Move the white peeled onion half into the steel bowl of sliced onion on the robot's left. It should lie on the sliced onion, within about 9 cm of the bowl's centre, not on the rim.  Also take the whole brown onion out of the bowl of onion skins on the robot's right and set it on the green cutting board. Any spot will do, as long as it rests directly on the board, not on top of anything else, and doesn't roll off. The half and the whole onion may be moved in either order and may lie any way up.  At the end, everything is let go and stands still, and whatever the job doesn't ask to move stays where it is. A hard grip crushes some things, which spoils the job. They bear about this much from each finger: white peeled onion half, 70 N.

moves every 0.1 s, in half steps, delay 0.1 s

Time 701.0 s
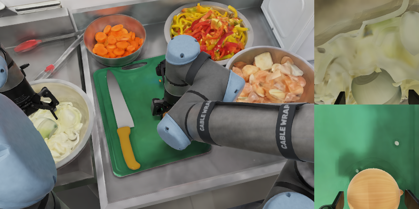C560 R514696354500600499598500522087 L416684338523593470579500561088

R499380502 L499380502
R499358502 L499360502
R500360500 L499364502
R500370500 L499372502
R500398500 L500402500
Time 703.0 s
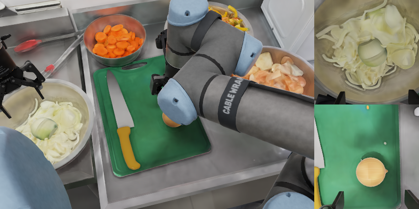C560 R514668354500600500598501522087 L416656338522593470579500561088

hold
hold
hold
hold
hold
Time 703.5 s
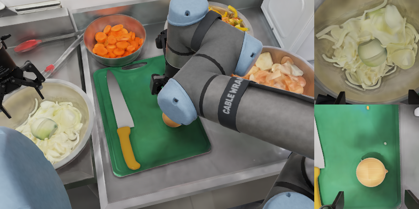C560 R514668354499600500598501522087 L416656338522593470579500561088

done
